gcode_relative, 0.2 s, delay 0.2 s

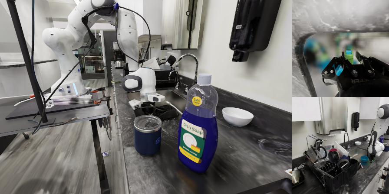R 368 -401 38, -4 -20 -98, 16 97 -20, 50. Camera 89 -971 464, 39 86 -33, 91 -41 0

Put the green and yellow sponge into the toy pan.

G91 G1 X1.7 Y24.8 Z38.8 A1.3 B2.4 C1.0 S87.7
